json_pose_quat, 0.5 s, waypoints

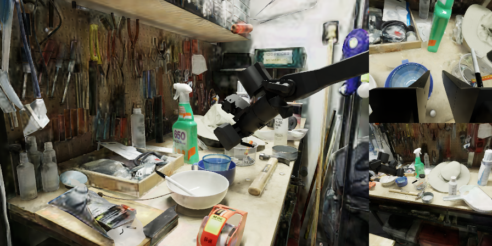R 535 -194 110, 70 -34 -63, -29 -94 18, 20. Camera 323 474 290, 45 -87 -19, -89 -46 -1
{"arm": {"position": [0.535, -0.194, 0.110], "rotation": [0.145, 0.897, -0.097, 0.407], "gripper": 0.020}}

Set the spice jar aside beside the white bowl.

{"arm": {"position": [0.548, -0.266, 0.120], "rotation": [0.195, 0.846, -0.325, 0.374]}}
